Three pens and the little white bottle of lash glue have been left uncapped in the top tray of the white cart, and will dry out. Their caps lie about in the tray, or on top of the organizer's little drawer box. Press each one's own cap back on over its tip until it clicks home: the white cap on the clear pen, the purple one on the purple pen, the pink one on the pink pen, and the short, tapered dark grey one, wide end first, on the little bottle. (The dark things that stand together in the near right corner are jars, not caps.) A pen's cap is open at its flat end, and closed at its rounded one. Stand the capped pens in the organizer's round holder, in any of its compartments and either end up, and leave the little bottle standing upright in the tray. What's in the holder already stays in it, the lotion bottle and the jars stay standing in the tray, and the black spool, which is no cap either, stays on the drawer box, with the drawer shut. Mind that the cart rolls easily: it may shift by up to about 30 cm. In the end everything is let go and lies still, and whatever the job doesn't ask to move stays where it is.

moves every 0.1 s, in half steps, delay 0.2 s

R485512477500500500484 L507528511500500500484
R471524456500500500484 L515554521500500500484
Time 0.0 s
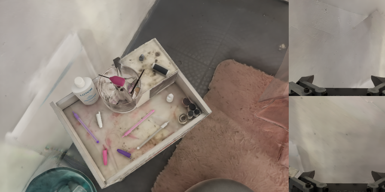C574 R578618367432560543553500585103e685571264 L437609226464524590593504536104e521623094

R458532437498498500488 L520572523498502498488e505482482
R473522458 L513544513e491476477
R473520458498498500484 L513542511490508495484
R471526452500500500485 L513546517484514495484
R460534435498498500489e507488492 L515556519482516495488
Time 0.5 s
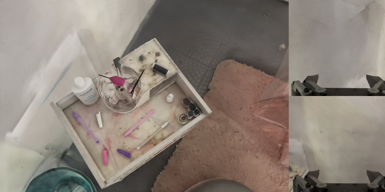C574 R571622358433560543553499585086e686572262 L440620230466525590594505534086e521621092

R460534435496500498481e502478504 L513554519482516495481e425460483
R460534435495500492483 L515556519480516493484e415452482
R458532435493498489488 L513556517480516495489
R458532435491498489481 L513556517482516495481
R462534437491500487484 L513554517482516495484e418454503
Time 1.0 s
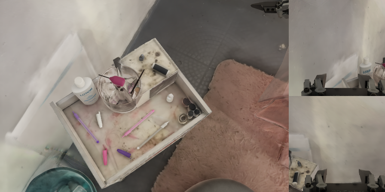C574 R563629345435563542554500584059e686569263 L444633235480541589598504520059e504613089

R462534437491500487489 L513554517482516495488e411444506
R462532435491498487481 L513554517482518495481
R462532435491498487483 L513556517482518493483
R462532437491500487488 L509554517482516495489e416448528
R462534437491500485500 L511554517482516495500e412438534
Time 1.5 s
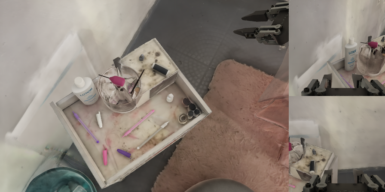C574 R553636331442573538555501583034e679561273 L449647240496555584600501504033e485603092

R464534437491500485500 L509554517482518495500
R464532439493500487500 L509552517484518495500
R464532439493500487500 L507550516484518495500
R464532437491500487500 L509552517482518493500e456508555
R464532439491500487500 L505550520484516493500e462516558
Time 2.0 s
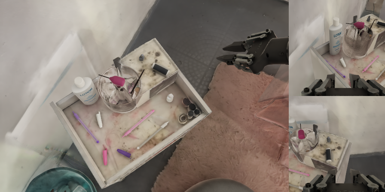C574 R544644316452581533557500582026e663549287 L453661244513566574599495487027e467595102

R464532441493500487500 L503550518484516495500
R464532441493500487500 L509550521486518495500
R468528446493500487500 L509546519486516493500
R478518466495500492500 L501530512490508495500
R482514475496500494500 L497524510494506498500e480496533
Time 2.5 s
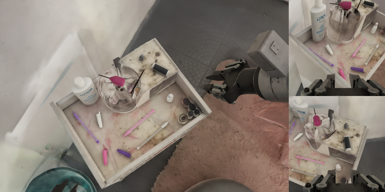C574 R535651301462588527558500582026e642542299 L457674248529575560595486472027e460601116

R483516477496502494500 L503524508494508498500e480494533
R484516475496500494500 L502524506492508497500
R487514481 L501518508494506498500
R489510485498502496500 L502516506494506498500
R493510486 L500514504496504498500
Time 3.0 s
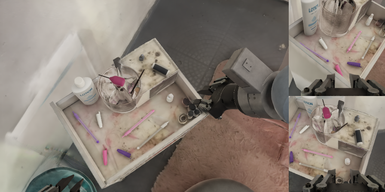C574 R530655294467591524558499582026e629540303 L459680251535577553592482466027e456603124

R491506489498500498500 L500512506498502498500e487490517
R495508488 L502512504496504498500e485486517
R493508489498500498500 L498510502
R495510490496502496500 L498508504498504500500
R496506496 L502508502
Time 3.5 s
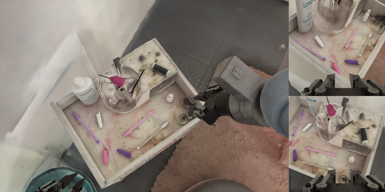C574 R528656291469592523558499581026e623540304 L460683252539578549590479463027e454603129

hold
hold
hold
hold
hold
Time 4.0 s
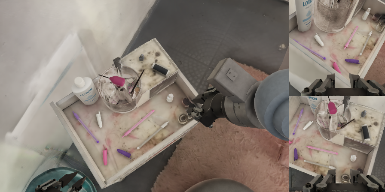C574 R527657290470593522559500581026e620541304 L459684252540578548590478462027e453602131

hold
R490518501502484496500 L528496502487492507500
R482536505502470494500 L554494502475484514500
R481546509503466492500 L582484507473486516500
R483546511503466492500 L565494492464480524500e413278627
R481546511503466492500 L561512486456474529500e435294666
R481546513502466494500 L553526481450470535500e461324694
R481546511502466494500 L515548483447468541500e488366704
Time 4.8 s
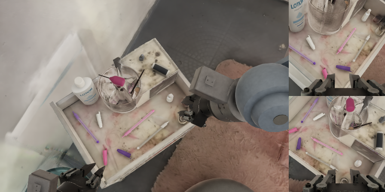C574 R523666291470594516534495594026e613542305 L474682258531586541594479472027e444585144

R483548511502466494500e440488496 L480560493451470541500e515412699
R481546511502466494500e432482493 L459562511459474537500e534458679
R481540519506466496500 L454554531472480530500
R477540520506466498500 L458556529476480526500
R481546511502466496500e442504492 L468560524476480524500e560520618
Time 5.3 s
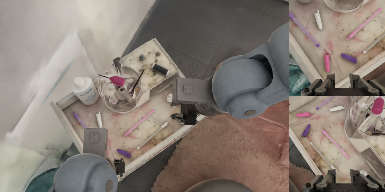C574 R517678292471595508502492600026e601543305 L477694261501599513600499499027e444565185

R481546511502466496500e439504490 L479538515487488515500e545496581
R481544517504464498500 L481510509497496508500
R481546515502464498500 L488498499
R483546513502466498500 Le515472523
R487526511502482500500 Le520464529
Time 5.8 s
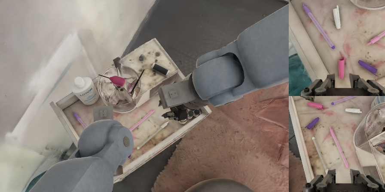C574 R512689294471596501469490595026e588545303 L471702265486599500599514509027e453566205

R491524509502484500500 L496498500
R490528505502478500500
R490530505502478498500 L500502496e517474523
R496518506500488498500 Le522466530
R496512504500490500500e508520505 L498496504
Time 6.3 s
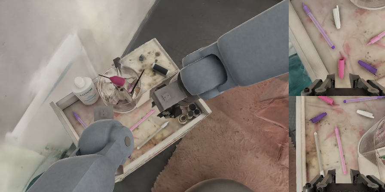C574 R508697296472596496450488586026e581550302 L472703265487599500599513509027e455563207

R498514504500488500500e510524507
R496516502500490500500
R494514502502490502500 Le517478521
R494514500500488502500 Le519478521
R498516500500488500500 L496498502
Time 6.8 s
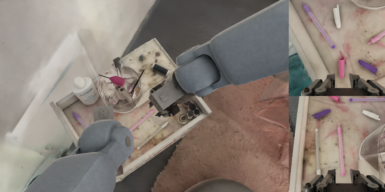C574 R506700297472596494441487580026e580554302 L472703265487599500599513509027e457560210

R498510504500492500500e506518504
R500504500e512514505
R504502502
hold
hold
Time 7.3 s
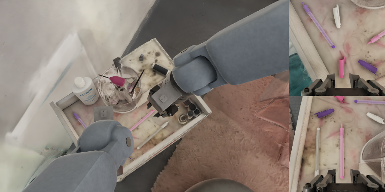C574 R505702297472596492436487576026e579557302 L471703265486599500599514509027e459557212

hold
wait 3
R488528497
R478556493
R477558488
R480544497
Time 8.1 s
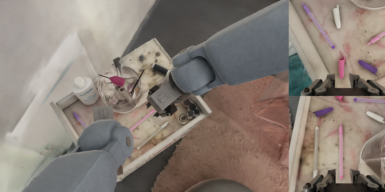C574 R505706296472596492436487576026e578560301 L471703265486599500599514509027e459557213

R482536503e494544496 Le509490509
R488528499e500538498 Le509490511
R494522498
R496510502 L498530500
R496506500 L496560500
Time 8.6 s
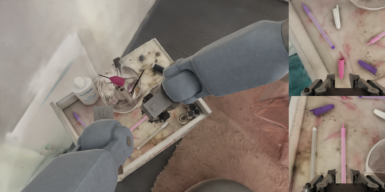C574 R501716295472596492436487576026e575570300 L471702265486599500599514509027e460557214

R498504498 L496562496
R500504496500500498474 L494546498
R500504496500500498474 L494538504
R500504496500500500484e508508503 L496532500
R500502500500500500494e510508503 L496522500
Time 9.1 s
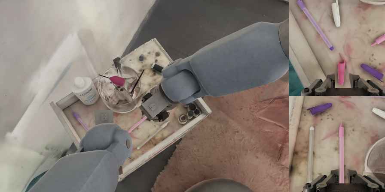C574 R500717295472596492436487576012e574572299 L470714265486599500599514509027e462565216

R502502500500500498494 L498512502
R502502498500500498494 L502508502
R502470500504494502494 L502504500500500498473
R502440500506488506494 L502502500500500498473
R496434504505490508494 L498502498500500500483
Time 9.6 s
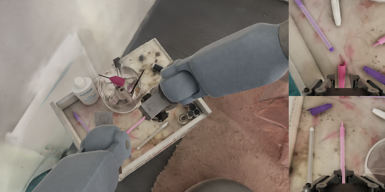C574 R500717295472596492436487575007e575571300 L470718265487599500599513509022e462568216

R492432503509484513494 L498502498498500500489
R494428500515476515494 L498502498498500500489
R494446502509484511494e533468512 L502502500500500500489
R496446504509482513494e539470511 L502500498
R501436510515476515494
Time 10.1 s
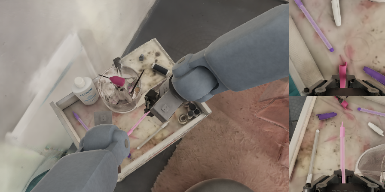C574 R501702295466594496427476564007e581559302 L469718265487599500599513509012e463568216

R499448508511484511494
R501448512511484511494 L524462508503504492490
R509438521515476515494 L545422515505508482490
R512424533519474517494 L560404528510514473490e468434462
R514426533521474517494 L568412529512516469490e469444460
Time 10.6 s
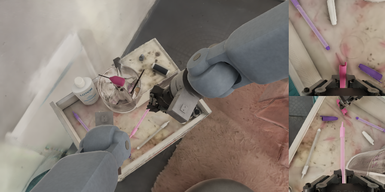C574 R503691297457590498420463548007e589550304 L473714265491600501599509508012e461565215

R518428533521474517494 L575418525514516467490
R520430535521476515494 L574418529514516467490
R520430537523476516494 L572418529516516467490
R518428535525476516494 L572418531518516467490e495454482
R520430535525478516494 L572416531518514469490e501452488
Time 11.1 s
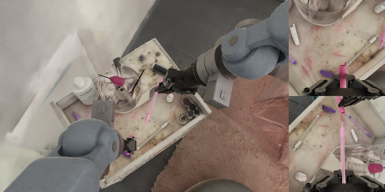C574 R509675306445584503419446521007e601537303 L491692272521597511598480493012e455552206

R516428533525476516494 L568418531518516471490
R511446521517482511494 L550440527516512477490
R501464508511490509494e532490494 L526464524511506487490
R498476498510492507494e524496498 L517474521507504490490e513480513
R496480500508494507494 L511478519507504492490e517476517
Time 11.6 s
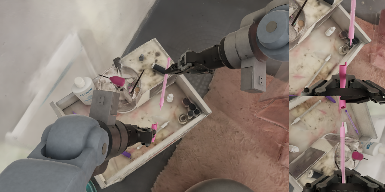C574 R514661313436577507423436496007e612528301 L508674279546587519588458477012e454545202

R494478502508494505494 L503484516506502496490
R496482504506496504494 L503488512504502496490
R494482502506496504494 L507488513504502496490
R496484502506496504494 L505488514504502496490
R494482502506496504494 L507488511504502494490e509490511
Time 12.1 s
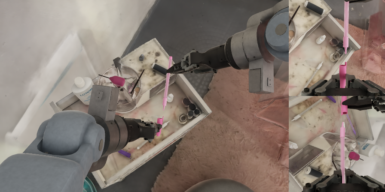C574 R516659313434575508425435489007e615527300 L511670282552583521585454473012e455542204

R494484504506496504494 L505490510e511488511
R492486501504498504494 L499494508
R492488501 L500496506
R492488501 L498496506
R492488503 L500496504
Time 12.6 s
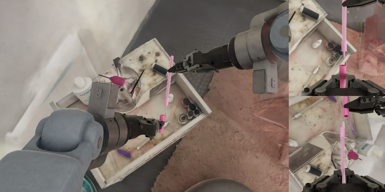C574 R516658313433574509426434486007e616527300 L512669283554581522583452472012e457541205

R492490503 L500496504
R492492501 L500496504
R494494502
R498496502
hold
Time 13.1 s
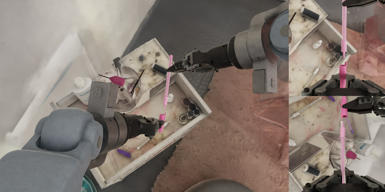C574 R515657313432573509427433486007e617527300 L512668284554581523583452472012e457541205

hold
hold
R497500492504500500494
R493500484506500498494
R494502474
R495504478
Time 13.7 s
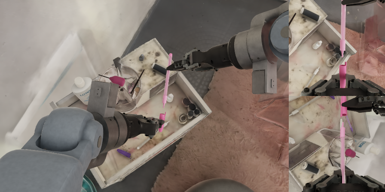C574 R515656313432572511427434485007e616527300 L512668284554581523583452471012e457541205

R497508482
R497510478
R498512474 Le507494509
R498512470 Le507492509
R496514466
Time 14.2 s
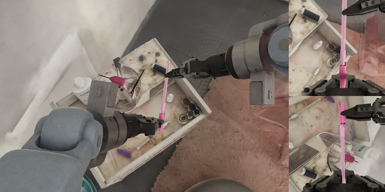C574 R514657309432573512426434484007e614527300 L512668284554581523583453472012e457541205

R494516464
R498516464496498500494 L499494508502500500490
R502516468 L499488516504500500490
R504516468494496498494 L499484522
R507518460492496495494 L498480526506500498490
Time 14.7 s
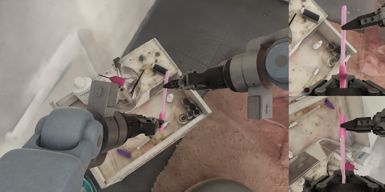C574 R513659303432572512427434484007e612528301 L512668284554581523583453471012e458540206

R506516464492496495494 L498480528508498499490
R506516466494496498494 L498480526508498499490
R506514472494496498494 L501486520506498498490
R505510478494496498494 L501488516
R505508484496498498494 L501492512504498498490
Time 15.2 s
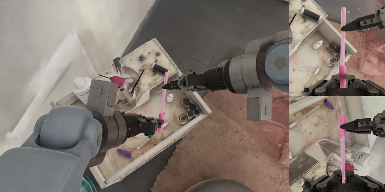C574 R513659303432572512427434484007e612528301 L512668284554581522583453471012e458540206

R505508484 L501492512
R505506488 L501494510
R504504494498500500494 L502498504502500500490
R504502496 L502500502
R502502496
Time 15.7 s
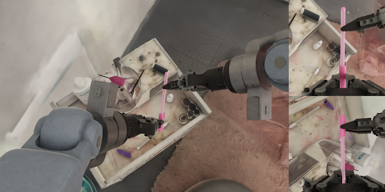C574 R513659303432572511427434484007e612529301 L512668284554581523583453471012e457540206

R502502494
R502502496
R502502496
R500502494
R500502494
R500502496
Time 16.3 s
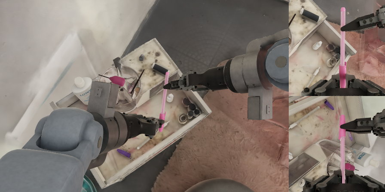C574 R513659303432572511427434485007e613529301 L512668284554581523583453471012e457540206

R500502496
R500502496
R500502496
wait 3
L500500502498500500517
L500500502498500500517
L500500500500500500514
R499498508 L501504492
R499498508 L499504492
R499498508 L498502496
R500498506 L498502496
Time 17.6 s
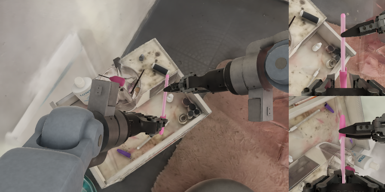C574 R513660301432573510427434485007e612529301 L513668285554581523583453471027e458540206

R500498504 L471498488500494504500
L443494478499490508500
L439490478501490508500
R498482504512496501494 L447510480503488512500
R495464508522494503494 L447532480503484516500
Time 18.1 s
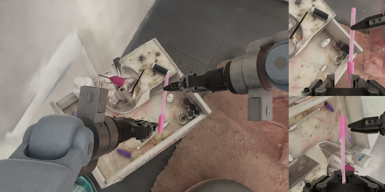C574 R513660302432573510427434485007e612528301 L505667282550583525586456475027e456538202

R494456500524492504494 L450540475501482514500
R488462501524492504494 L451542479503480514500
R480466507524490502494 L449544479503480516500
R477470511524492502494 L454546475501482514500
R475470516526492502494 L455548487503482514500e483532485
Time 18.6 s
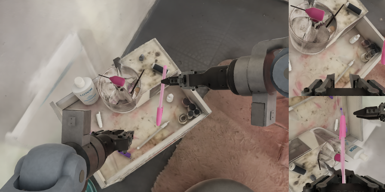C574 R511651304429568520430436469007e611524299 L490675278533588535595470488027e452538196

R473474514526492502494 L454554495505480516500e483542491
R473474518524492502494 L460552499505480514500
R471478516524494500494 L463552510505480512500
R468476522526494500494 L462556522507480514500
R465478518526494500494 L466556528507482516500
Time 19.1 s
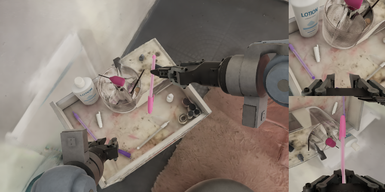C574 R504644309427561531433444451007e603520296 L476688276513590542599484504027e450546195

R465484518526496498494e458504495 L472556532507482514500
R459492509526494498494e454512497 L473556538507480514500e506572524
R460496505524494500494 L473556540507480514500e511578523
R452508497530494498494 L486534525505490508500
R446518492534498496494 L497510512
